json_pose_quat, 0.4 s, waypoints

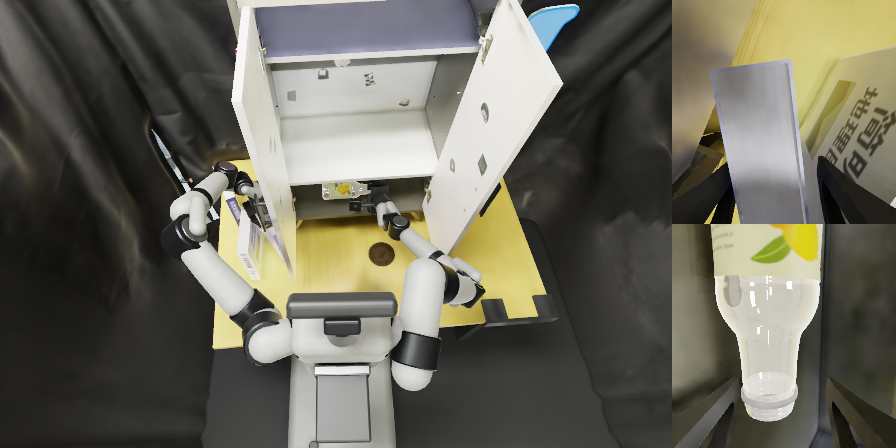R 581 -124 180, 84 27 -47, 49 1 87, 56. L 430 232 230, -23 -11 -97, -45 89 1, 49. Camera -176 11 1321, 48 -1 -88, -3 -100 -1
{"right": {"position": [0.581, -0.124, 0.180], "rotation": [0.271, 0.552, 0.657, 0.436], "gripper": 0.056}, "left": {"position": [0.430, 0.232, 0.230], "rotation": [0.128, 0.232, -0.964, 0.025], "gripper": 0.049}}

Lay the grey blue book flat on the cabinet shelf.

{"right": {"position": [0.531, -0.148, 0.186], "rotation": [0.280, 0.547, 0.666, 0.423]}, "left": {"position": [0.431, 0.227, 0.213], "rotation": [0.125, 0.236, -0.963, 0.032], "gripper": 0.000}}
